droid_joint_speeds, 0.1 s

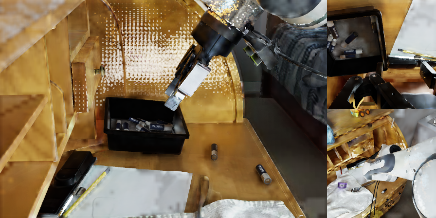R joints -64 30 47 -133 -5 181 -36, 620 -132 141, 53 15 -84, -28 96 0, 55. Camera 440 544 396, 26 -89 -37, -96 -28 0

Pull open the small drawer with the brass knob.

[0.09, 0.03, 0.13, 0.20, 0.05, -0.03, 0.02, 0.34]
